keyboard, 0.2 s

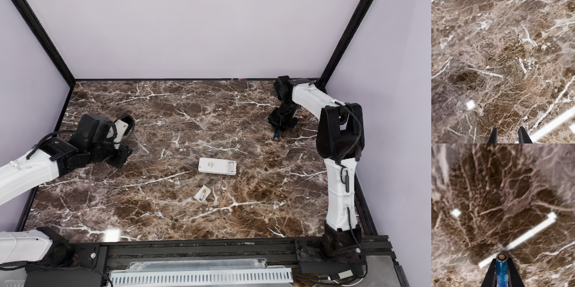R 271 824 568, 0 100 -1, 79 -1 -62, 9. L -268 702 401, 27 81 51, 88 0 -47, 20. Camera 838, 2 85 53, 100 -2 0

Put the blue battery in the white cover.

R> a2 r23 s1 q1 x9 L> x1
